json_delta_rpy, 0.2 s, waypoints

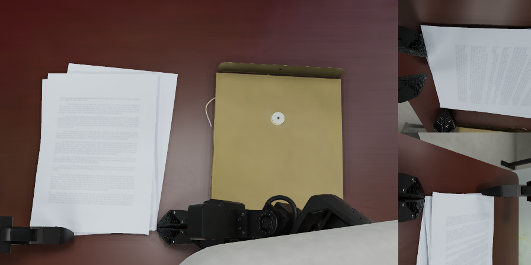R 184 133 11, -6 74 -67, 100 9 1, 0. L 148 302 22, 9 -61 -78, 10 -78 62, 28. Camera 145 63 875, 24 3 -97, 12 -99 0

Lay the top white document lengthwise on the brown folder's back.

{"right": {"position": {"x": -1.8, "y": -5.8, "z": -1.0}, "rotation": {"roll": -0.3, "pitch": 0.3, "yaw": 0.0}}, "left": {"position": {"x": -6.3, "y": -6.0, "z": -3.0}, "rotation": {"roll": 0.1, "pitch": 0.7, "yaw": -0.1}, "grip": 0.32}}
